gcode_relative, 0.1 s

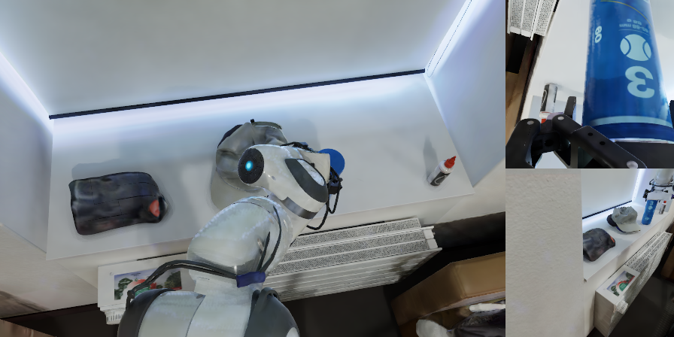R 654 -202 178, 36 -57 -74, 84 54 -1, 87. Camera 152 -8 1154, 46 0 -89, 0 -100 0

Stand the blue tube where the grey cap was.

G91 G1 X0.0 Y0.0 Z0.0 A-0.1 B-0.2 C0.1 S47.2
